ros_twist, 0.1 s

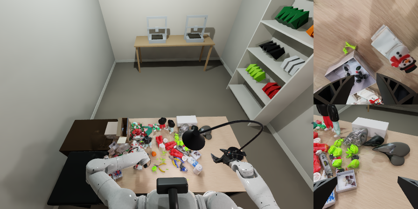R 358 -423 217, 75 29 -59, 37 -93 1, 90. L 367 216 62, 24 18 -95, -58 81 1, 43. Camera -41 51 1250, 68 0 -74, -2 -100 -2

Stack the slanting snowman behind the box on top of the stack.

right_twist: {linear: {x: 0.000, y: 0.000, z: 0.000}, angular: {x: 0.00, y: 0.00, z: 0.00}}
right_gripper: {position: 0.089}
left_twist: {linear: {x: 0.062, y: 0.012, z: 0.006}, angular: {x: -0.06, y: 0.06, z: -0.66}}
left_gripper: {position: 0.042}
